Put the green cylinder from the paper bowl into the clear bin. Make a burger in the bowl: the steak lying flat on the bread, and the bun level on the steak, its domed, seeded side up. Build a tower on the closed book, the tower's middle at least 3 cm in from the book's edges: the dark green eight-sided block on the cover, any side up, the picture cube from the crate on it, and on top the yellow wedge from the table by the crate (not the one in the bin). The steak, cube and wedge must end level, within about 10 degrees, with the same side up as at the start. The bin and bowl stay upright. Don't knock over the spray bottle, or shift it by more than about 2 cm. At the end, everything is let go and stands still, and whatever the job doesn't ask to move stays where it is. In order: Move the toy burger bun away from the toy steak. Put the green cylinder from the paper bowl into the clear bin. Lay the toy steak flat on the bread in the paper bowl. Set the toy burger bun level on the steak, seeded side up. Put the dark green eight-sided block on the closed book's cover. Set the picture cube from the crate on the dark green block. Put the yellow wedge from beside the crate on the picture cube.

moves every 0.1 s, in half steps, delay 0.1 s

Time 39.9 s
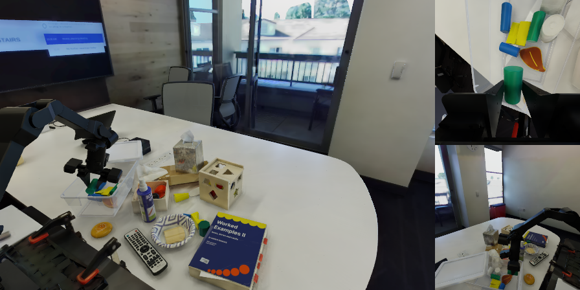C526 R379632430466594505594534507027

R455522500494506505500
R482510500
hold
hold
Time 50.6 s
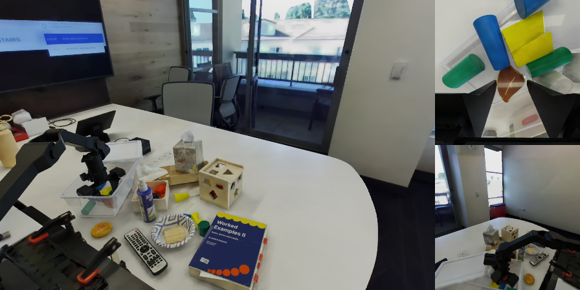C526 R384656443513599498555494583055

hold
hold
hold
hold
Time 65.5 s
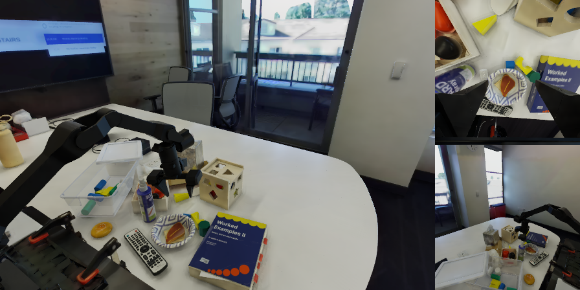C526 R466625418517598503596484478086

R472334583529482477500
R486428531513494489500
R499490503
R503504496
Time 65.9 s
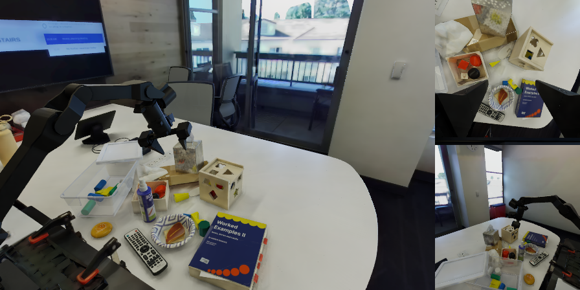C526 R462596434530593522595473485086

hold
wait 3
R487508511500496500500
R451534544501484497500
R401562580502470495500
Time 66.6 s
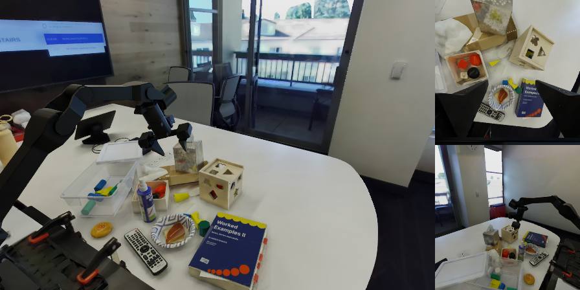C526 R460598435529593522595473486086

R348590604503458492500
R312606604505452488500
R288610589507450488500
R283606562508450489500
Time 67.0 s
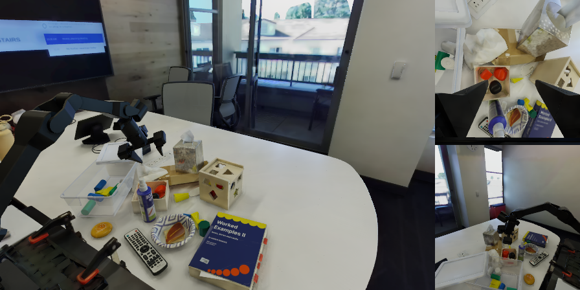C526 R429616453527590533594467513086

R299592535507454492500
R342572513505464493500
R403544503503478496500
R464516500502492499500
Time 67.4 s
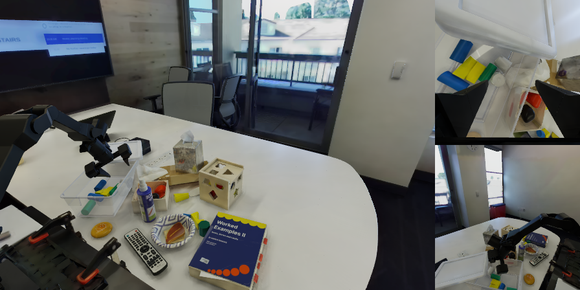C526 R392633460521588544584461538086

hold
hold
hold
hold
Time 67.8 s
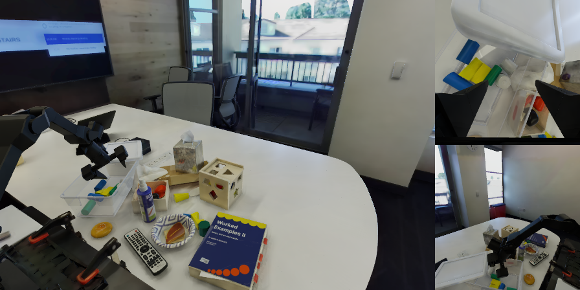C526 R390634460520587544583461539086

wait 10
R499504498502506499460
R500510496502512499460
R501512497502508499471
R501512497500502500493
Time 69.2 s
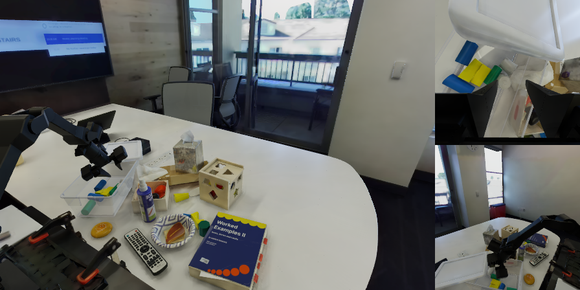C526 R390635459522587545585460535042

R499514498498500501510
R499516498
R502520499
R500524500
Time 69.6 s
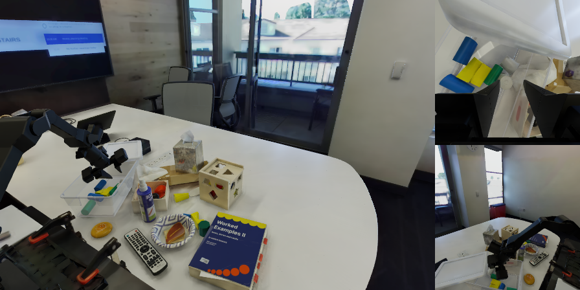C526 R390637459523587544585460535042

R500524500
R500524500
R500520500
R500518500
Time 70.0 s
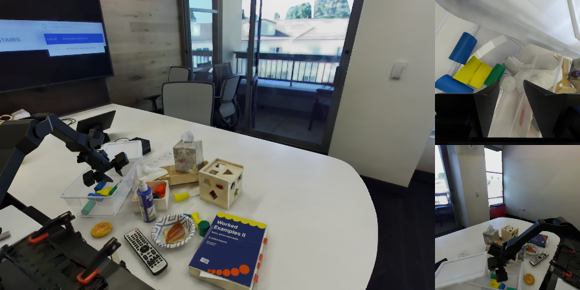C526 R390642459522587544585460535042

R500514500
R500512500
R499512498
R500512500
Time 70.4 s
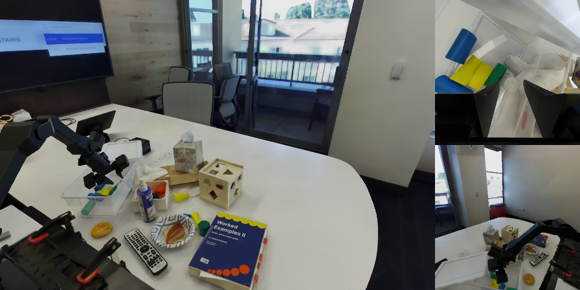C526 R390645459522587544585460535042

R500512500
R500512500
R500508500
R500508500
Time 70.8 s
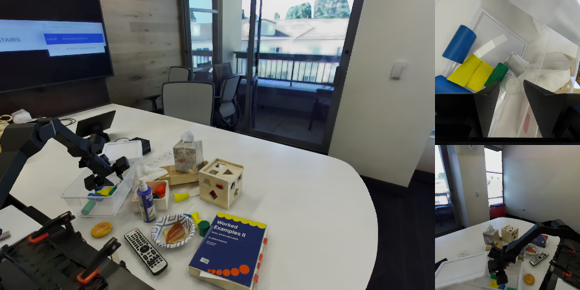C526 R390647459522587544585460535042

R500510500
R499512498
R499510498
R500510500
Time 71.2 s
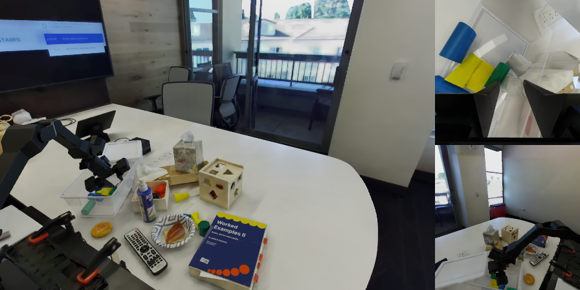C526 R390649459522587544585460535042

R499512498
R500512500
R501506502
R499506498
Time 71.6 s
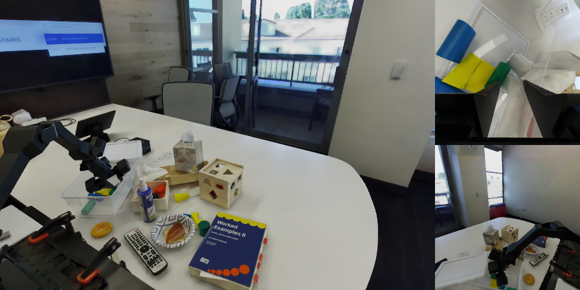C526 R390650460523587544585460535042

R498504496
R501504497
R500504496
R498504496
R501504497
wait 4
R501502488
R499502480
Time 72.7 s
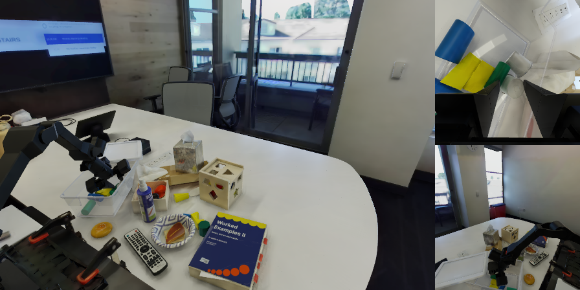C526 R390650460523586545585460534042

R500504478
R498502483
R498502483
R498502483
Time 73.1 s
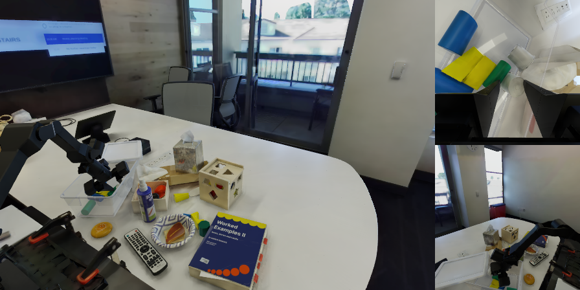C526 R390651456523586545585460534042

R499500489
hold
hold
hold
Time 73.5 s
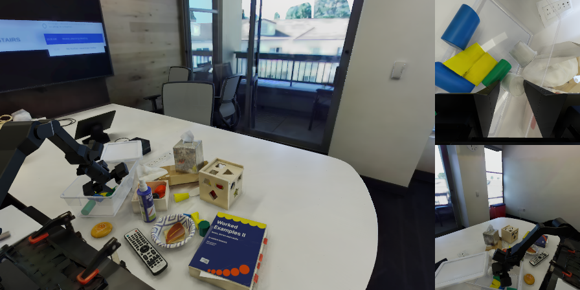C526 R390651454523587544585460534042

hold
R500486500
R500476500
R501478502
R500474504
R499470503
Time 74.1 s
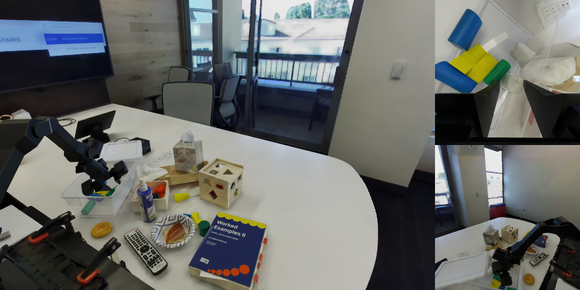C526 R390648453522587543585461535042

R499478503
R502488504
R502496504
R502496504
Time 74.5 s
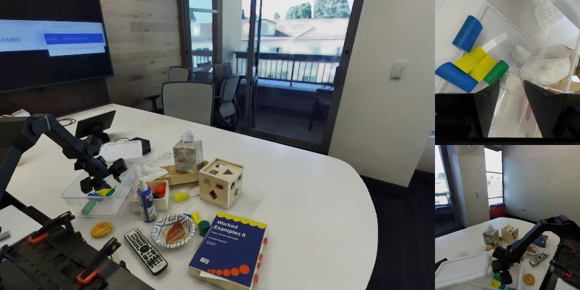C526 R390646453522587543585461535042

R500492504
R501492506
R500496504
R500496504
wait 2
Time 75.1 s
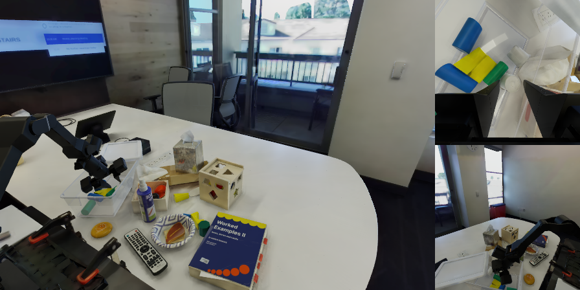C526 R390645453522587544585461535042

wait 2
R496494487497504504500
R483474453490514516500
R468452409478526529500
R458436374469536537500
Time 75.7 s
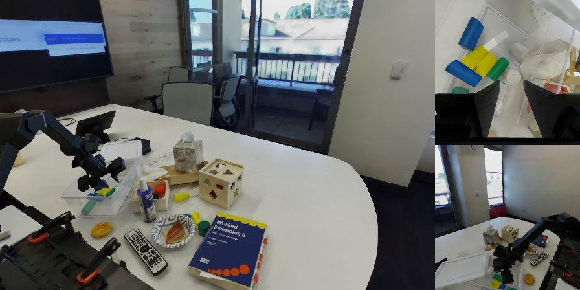C526 R388641447520590539589467531042

R460428359465542537500
R463438367468538529500
R475458410478526518500
R491484460490510507500
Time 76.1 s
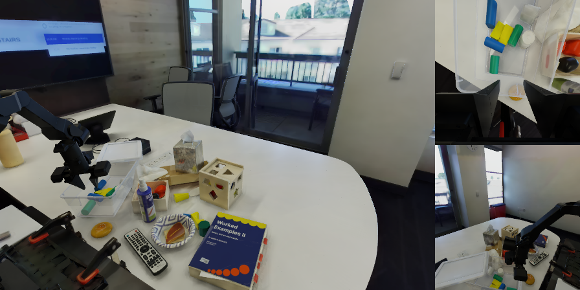C526 R381628423505599515599493510042

R498498492
hold
hold
hold
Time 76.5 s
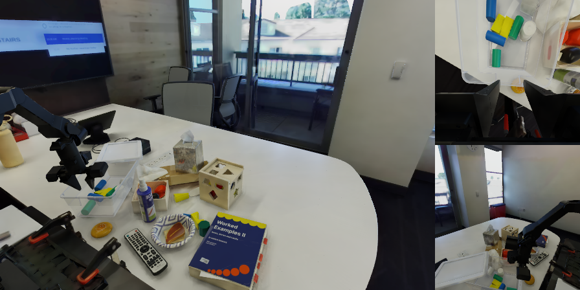C526 R380627420504599513600495507042

R495504480493506504500
R487508446479516508500
R484510436473520509500
R490506462485512505500
R498500492
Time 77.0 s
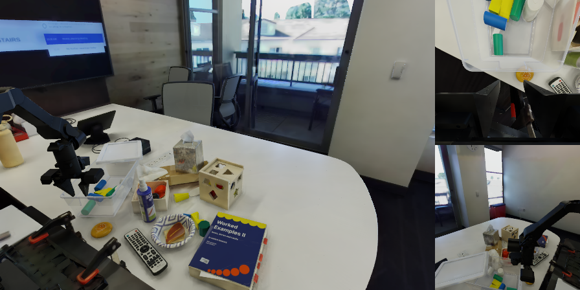C526 R378628412501600502600499499042

hold
hold
hold
hold
R504512500500500500540
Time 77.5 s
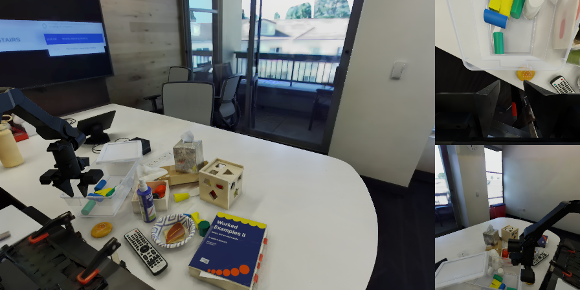C526 R378628411500600501600500498042

R510522502500500500540
R511530499497500499530
R506520499499500498509
R503520501
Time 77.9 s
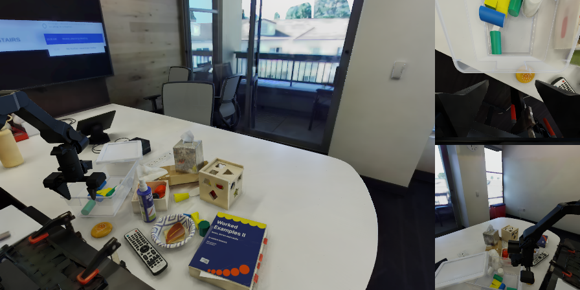C526 R379632411500600500600500498085

R500526500
R501528502
R501516511
R500504518
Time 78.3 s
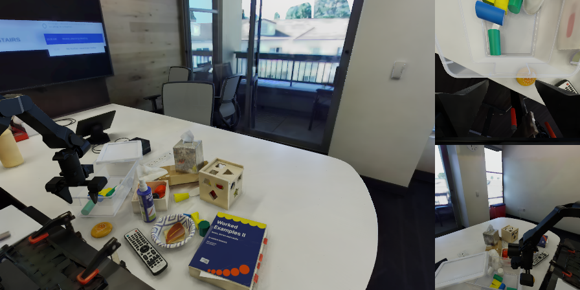C526 R379636412501600501600499498085

R502498521
R500500518
R501500511
hold
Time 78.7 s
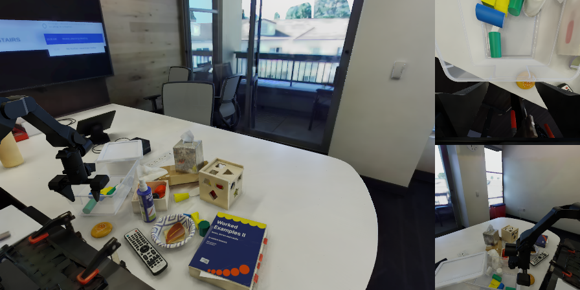C526 R379636415501600500600499498085

R501500493
R500498487
R499498485
R500498487
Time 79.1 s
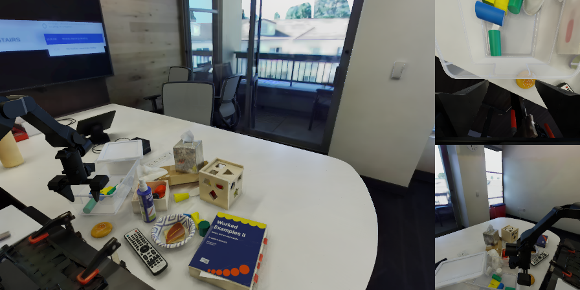C526 R380636414501600500600499498085

R499500489
R499492485
R500482482
R500480478
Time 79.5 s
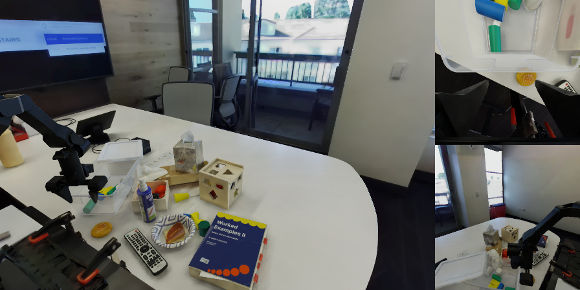C526 R379635411501600501600499498085

R500486482
R500494491
hold
hold
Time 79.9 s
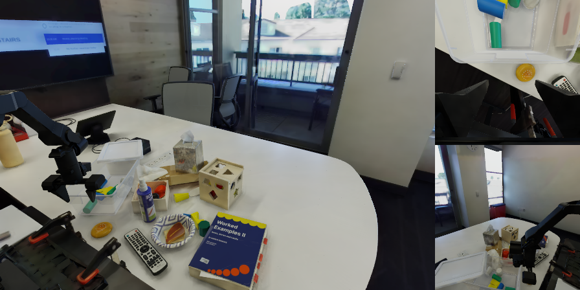C526 R379632409501600501600499498085

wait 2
R502504499500502500500
R509516500504508498500
R517532498510516497500
R524546495513522496500
R529552490515528495500
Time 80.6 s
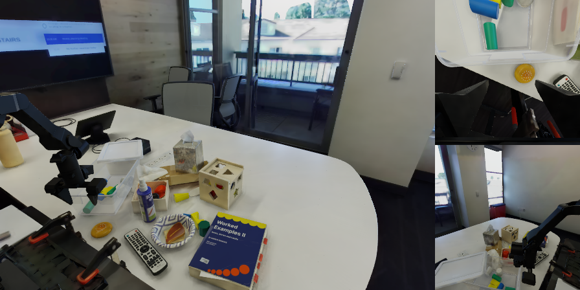C526 R382636409502600505600498491085

R531552487517532494500
R532548484520532495500
R531544478520532495500
R529536477519530497500
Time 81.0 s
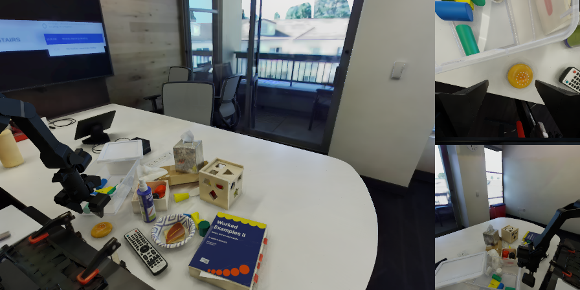C526 R388646406508598516595497470085

R524528477517526498500
R518518482513520498500
R512510488506512499500
R504504496
